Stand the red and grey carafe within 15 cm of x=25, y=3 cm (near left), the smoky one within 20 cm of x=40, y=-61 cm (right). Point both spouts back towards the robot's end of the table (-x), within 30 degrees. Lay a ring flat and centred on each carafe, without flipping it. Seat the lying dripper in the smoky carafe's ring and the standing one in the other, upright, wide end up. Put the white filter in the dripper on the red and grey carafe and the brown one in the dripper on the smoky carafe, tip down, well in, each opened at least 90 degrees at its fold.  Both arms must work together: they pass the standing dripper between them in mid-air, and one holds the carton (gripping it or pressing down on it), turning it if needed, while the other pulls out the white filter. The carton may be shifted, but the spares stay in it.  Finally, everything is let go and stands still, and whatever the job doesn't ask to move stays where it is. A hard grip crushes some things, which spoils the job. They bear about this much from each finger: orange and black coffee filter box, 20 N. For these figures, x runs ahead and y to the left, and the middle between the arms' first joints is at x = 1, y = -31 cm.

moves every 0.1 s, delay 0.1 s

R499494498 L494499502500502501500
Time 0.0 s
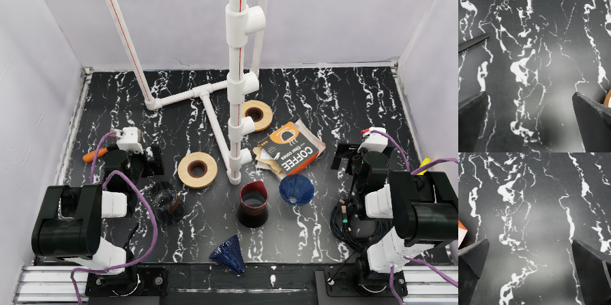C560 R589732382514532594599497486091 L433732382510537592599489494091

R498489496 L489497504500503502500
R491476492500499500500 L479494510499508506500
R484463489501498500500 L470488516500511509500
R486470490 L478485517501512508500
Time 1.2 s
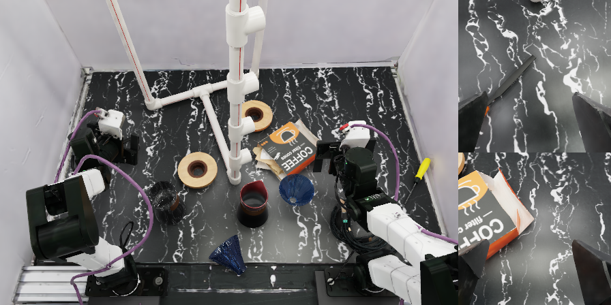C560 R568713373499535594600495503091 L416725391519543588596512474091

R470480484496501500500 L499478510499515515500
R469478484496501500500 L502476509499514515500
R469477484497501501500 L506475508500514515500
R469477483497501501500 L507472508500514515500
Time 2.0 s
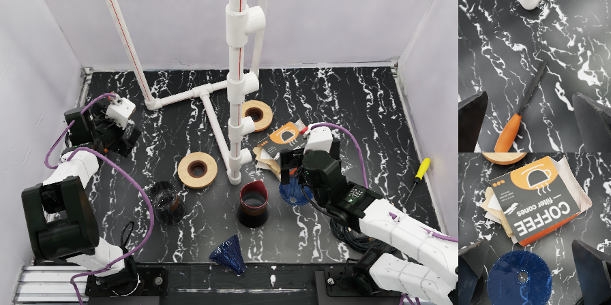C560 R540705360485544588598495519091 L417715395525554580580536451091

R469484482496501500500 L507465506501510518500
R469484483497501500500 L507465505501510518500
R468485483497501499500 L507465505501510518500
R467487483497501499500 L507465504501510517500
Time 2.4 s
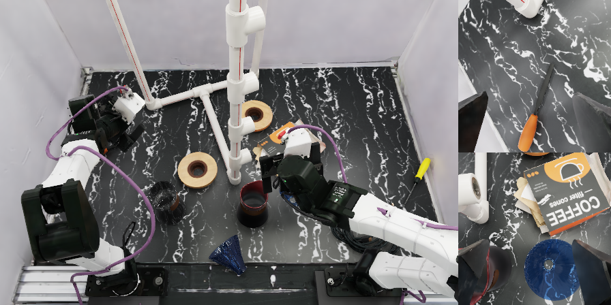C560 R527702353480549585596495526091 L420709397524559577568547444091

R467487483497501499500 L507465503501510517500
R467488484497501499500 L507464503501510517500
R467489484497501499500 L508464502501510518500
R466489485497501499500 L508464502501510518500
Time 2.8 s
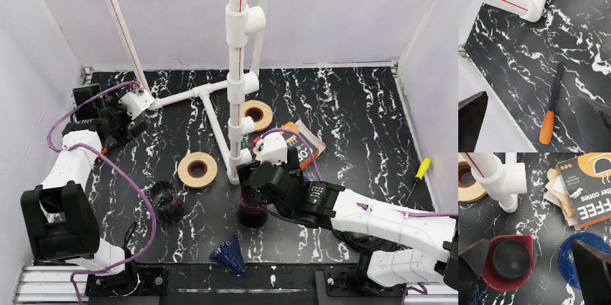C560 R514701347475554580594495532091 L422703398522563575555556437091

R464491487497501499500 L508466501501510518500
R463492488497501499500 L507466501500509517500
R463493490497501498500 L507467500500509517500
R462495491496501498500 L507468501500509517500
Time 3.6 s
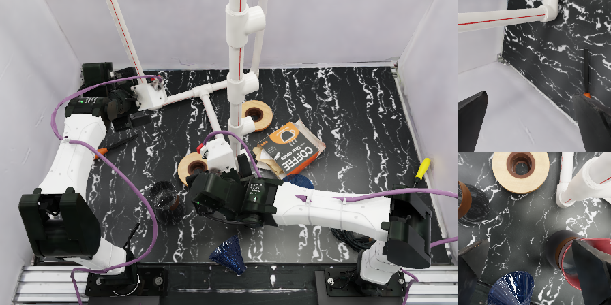C560 R487701339473564572592494539091 L428687400514568571523568430091

R459504490492498498500 L506482500498507514500
R459508490492498498500 L504484500498506511500
R460510490492498497500 L503485501499505509500
R464511490492498497500 L502487500500504506500
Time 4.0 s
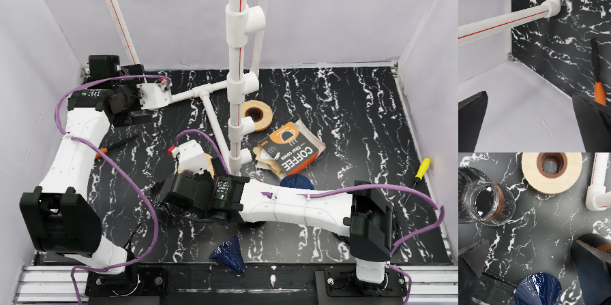C560 R472705337471569566590496543091 L429684400511571569511568428091

R475507492494499498500 L502490500500503505500
R481506493495499498500 L503491501500502503500
R485504494496499498500 L503490502
R483502495496500499500 L503490503
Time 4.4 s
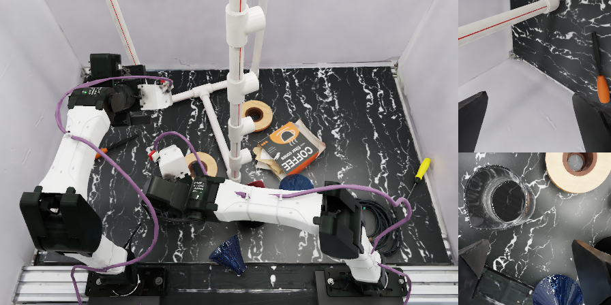C560 R464708336471574561589496546091 L429684399509573568508568427091

R484504495497500499500 L503490503
R489505495497500499500 L503491503
R492502496 L502491503
R493500497 L501495501
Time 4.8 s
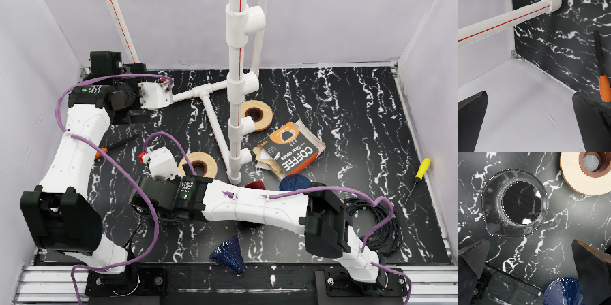C560 R460711335471576559588497547091 L429682400509572569507568427091

R492498498499501500500
R491499498
R491500498498500499500
R495500498
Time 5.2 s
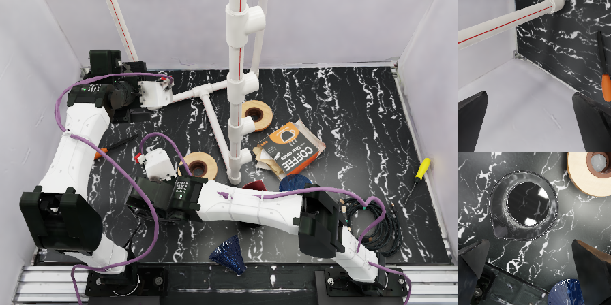C560 R457712334471577557588498548091 L430681400509572569506569427091

R498499498
R501497499
R501496499
R500495500
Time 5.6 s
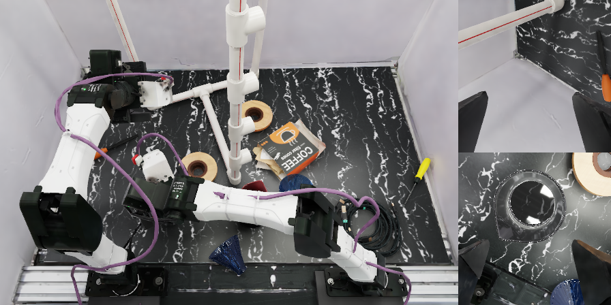C560 R456713334471578556587498549091 L430681400509572569506569427091

R500495500
R500496500
R500498500
hold
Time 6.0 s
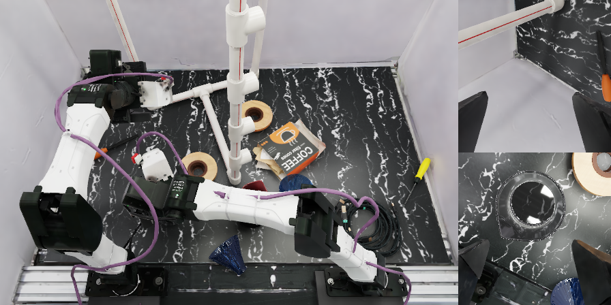C560 R456712334471578556587498548091 L430681400509572569506569427091

hold
hold
R500499502
R500499502
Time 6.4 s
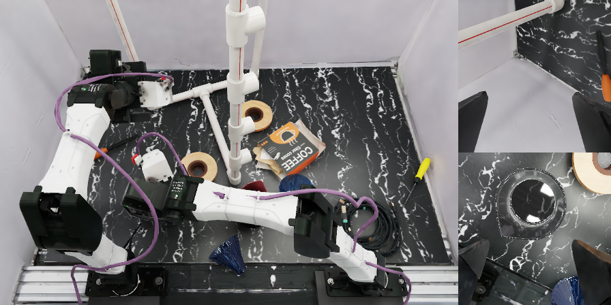C560 R456712333472578556588498548091 L430681400509572569506569427091

R500499502
R500499502
R500499502
R498501505
R497504507501501501500
R493511514
R490517519
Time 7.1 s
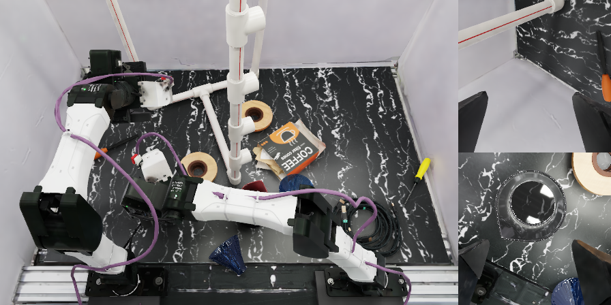C560 R456713334472578556588497548091 L430681400509572569506569427091

R490514518
R489514521502500502500
R490510520502499502500
R488508518502498503500
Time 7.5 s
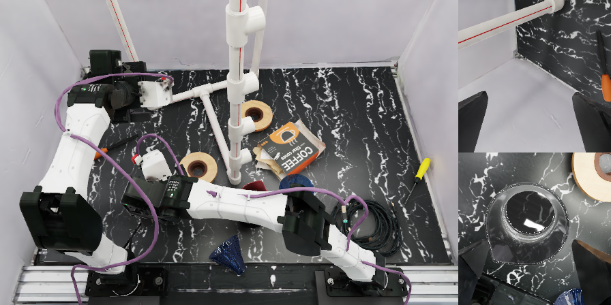C560 R454719338474578557589496546091 L430681400509572569506569427091

R489506516502498503500
R491506514501498503500
R491504513501498503500
R491504512501498502500
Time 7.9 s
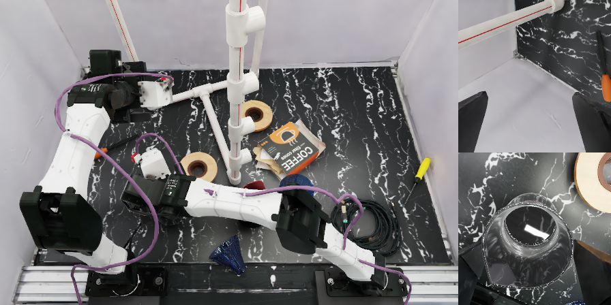C560 R452722341473577557589496546091 L430681400509572569506569427091

R492506512
R493506511
R494505510
R494503510
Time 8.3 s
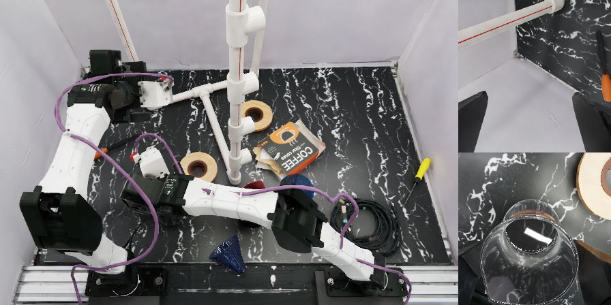C560 R452725342474577558589495546091 L430681400509572569506569427091

R494500509500498503500
R494499508500498503500
R495498506500498503500
R496499505
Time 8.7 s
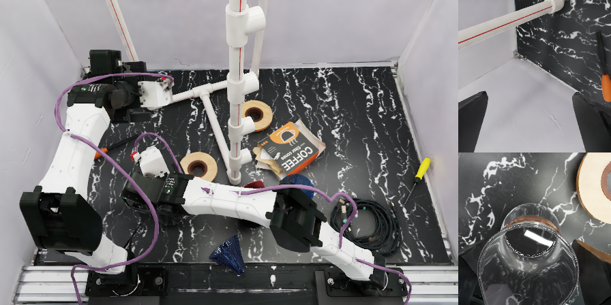C560 R451725343473577558589496546091 L430681400509572569506569427091

R496499504
R497499504
R498500503
R499501502
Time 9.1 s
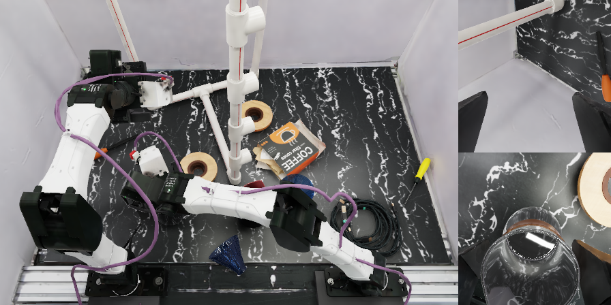C560 R450724345472576558588497547091 L430681400509572569506569427091

hold
R501502498
R502502497
R502502498
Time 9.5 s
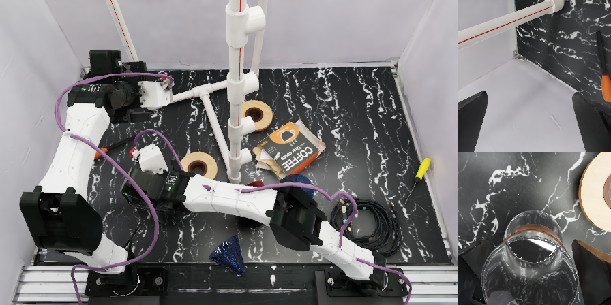C560 R450725345471576558588498548091 L430681400509572569506569427091

R502500499
R500497499
R500497499
R500497499
R500497499
R500497500
R500497500
R500497500
R500497500
R500497500
R500497500
R500497500
R500497499
R500497499500500500468
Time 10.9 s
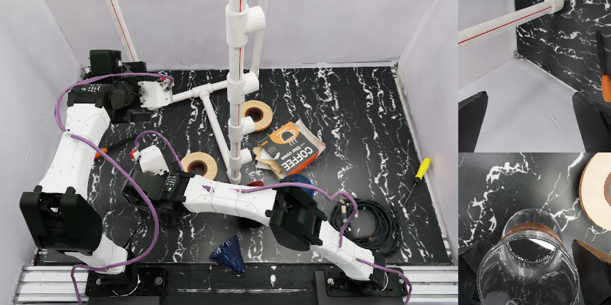C560 R450726345471577557588498548091 L430681400509572569506568427091

R500498500500500500468
R500498500500501500477
R500498500500500500492
R500498500500500500492
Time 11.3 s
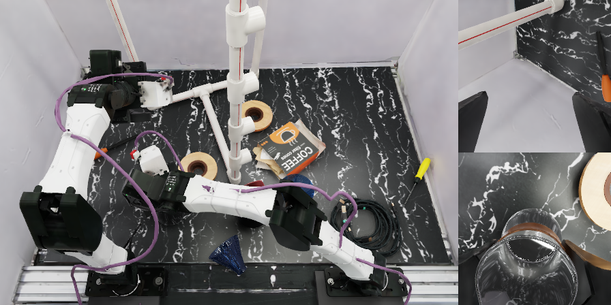C560 R450726345471577557588497548068 L430681400509572569506568427091

R500498500500500500492
R500498500
R499498500
R499498500
R498498501
R497498501
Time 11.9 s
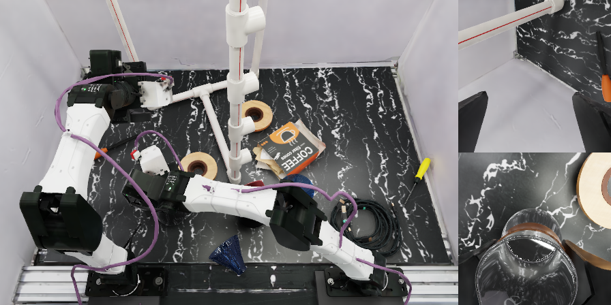C560 R451725344472577557588496548068 L430681400509572569506568427091

R497498501
R497498501
R497498501
R497499500
R498499500
R498499500
R498500501
R498500501
R498499501
R498500500
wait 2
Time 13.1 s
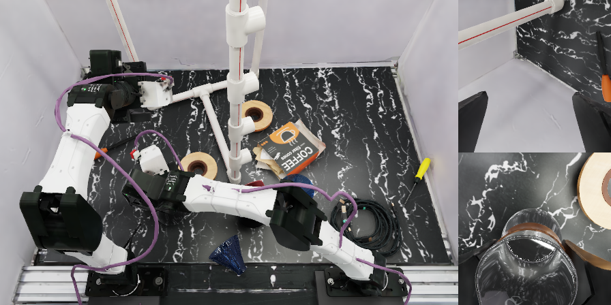C560 R450725345472577557588497548068 L430681400509572569506568427091

hold
hold
hold
hold
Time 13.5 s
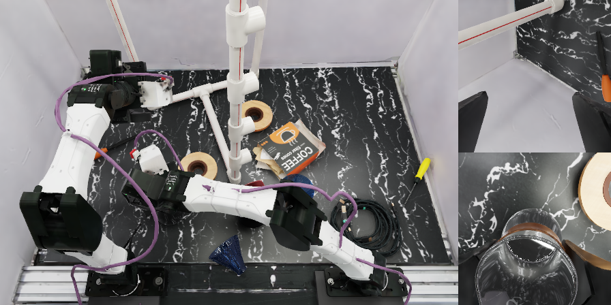C560 R450725345471577557588498548068 L430681400509572569506568427091

R501497500
R501493500
R503483499
R506474498
R516466496500499498490
R525461493500498496490
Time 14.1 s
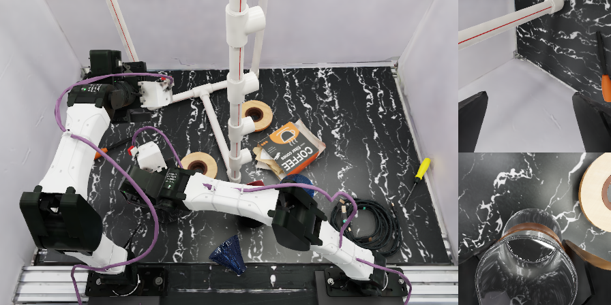C560 R449720345469576558588499548068 L430681400509572569506568427091

R527462492500498496490
R533456491500496497490
R538457490500495497490
R544462489500494495490
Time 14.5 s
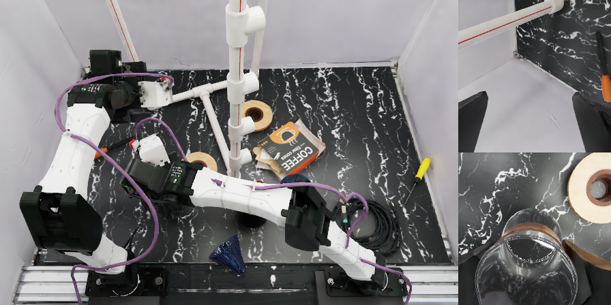C560 R454708343468575558587500549068 L430681400509572569506568427091

R536476492499496494490
R536479493500496494490
R539483493499496494490
R547482492499495493490
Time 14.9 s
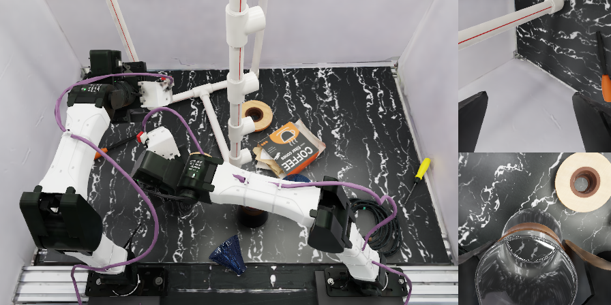C560 R462699341466575557585499553068 L430681400509572569506568427091

R539483494499496494490
R539477495500496497490
R541479495501495497490
R548483493500494495490
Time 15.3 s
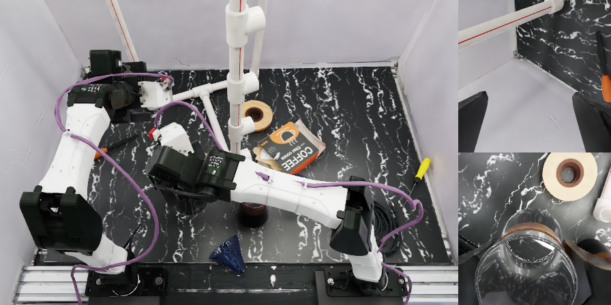C560 R471691338464574556583498556068 L430681400509572569506568427091

R538487495500495495490
R538485496500495496490 L503500497500501500500
R541489495500495496490 L506501495499502501500
R550493494499494494490 L508501492498503502500
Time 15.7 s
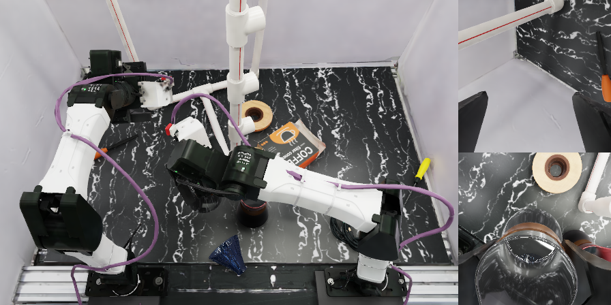C560 R481684337461573556581498559068 L430682400509572568506568427091

R541496496499496494490 L508499493499503501500
R542494497500495495490 L513499486497505503500
R543499497500495495490 L516501479496507504500
R550504496499494494490 L521501472494509505500
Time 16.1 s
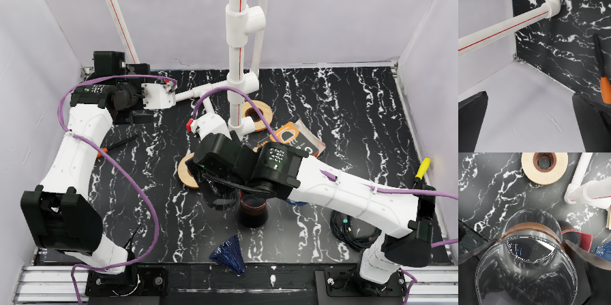C560 R492679336459573555579497562068 L433683399512574567502567426091

R539503498499495495490 L515499475496507504500
R539502501499495496490 L516497471495508506500
R540507503499495495490 L518500467494509507500
R547514504498494493490 L525503461491512508500
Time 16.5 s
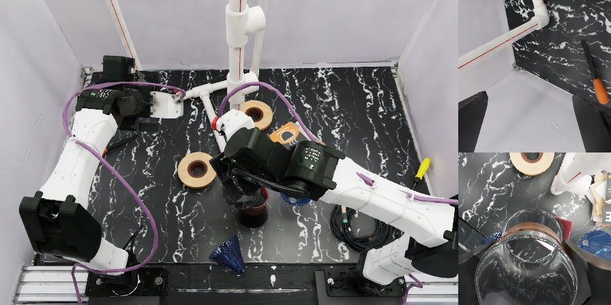C560 R504676336457572555577497564068 L440683393515576563493564424091

R536512503498495494490 L517502467493509507500
R535511504498494495490 L514503467493508508500
R535515506497494495490 L513504466493508509500
R542522511496494494490 L518506461491511510500
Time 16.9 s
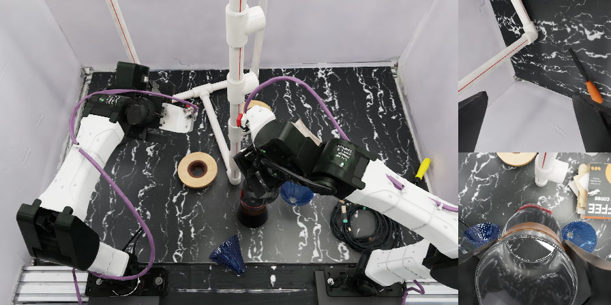C560 R516676338457572554576496565068 L448684385518581556481559422091

R532518509497495495490 L514504467493509508500
R528517509497494496490 L511504467493508508500
R527519510497493497490 L510505466493508509500
R533524514496493497490 L516506461492511510500
